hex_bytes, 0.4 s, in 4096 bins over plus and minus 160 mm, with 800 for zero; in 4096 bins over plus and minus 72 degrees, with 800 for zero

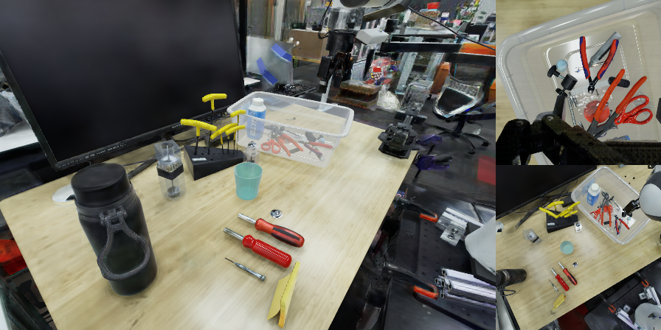R 268 209 764, 1 100 0, -68 0 -73, 87. Camera 434, 3 55 83, 100 -5 0

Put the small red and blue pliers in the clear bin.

done
